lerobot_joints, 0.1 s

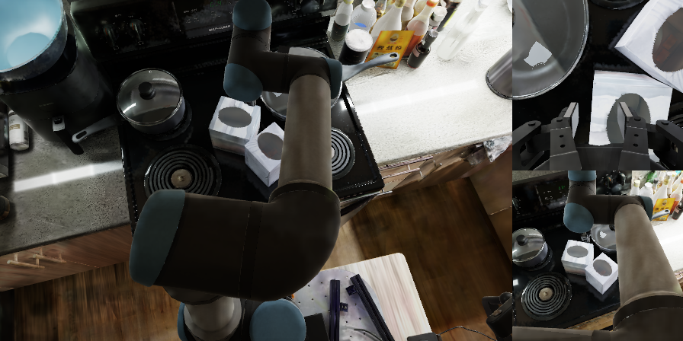R joints -211 -76 98 -113 -90 94, 554 -178 198, 0 0 -100, -81 58 0, 40. Camera 63 24 1038, 32 -14 -94, -39 -92 0
{"j1.pos": -211.1, "j2.pos": -75.9, "j3.pos": 98.4, "j4.pos": -112.5, "j5.pos": -90.1, "j6.pos": 94.4, "grip.pos": 47}

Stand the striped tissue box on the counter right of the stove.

{"j1.pos": -206.8, "j2.pos": -74.0, "j3.pos": 96.1, "j4.pos": -112.1, "j5.pos": -90.1, "j6.pos": 102.3, "grip.pos": 47}
